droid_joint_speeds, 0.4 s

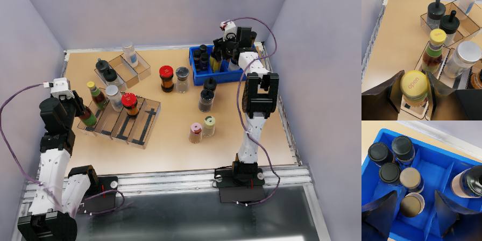R joints -4 122 98 -10 -26 -17, 582 -280 142, 76 39 -51, 45 -89 0, 58. L joints 6 40 32 -7 0 0, 293 337 219, 96 10 -28, 10 -100 0, 32. Camera -200 -49 955, 46 -2 -89, -6 -100 0

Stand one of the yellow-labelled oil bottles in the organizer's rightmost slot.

[0.00, 0.00, 0.00, 0.00, 0.00, 0.00, 0.33, -0.01, -0.01, 0.00, 0.01, -0.03, -0.01, 0.82]
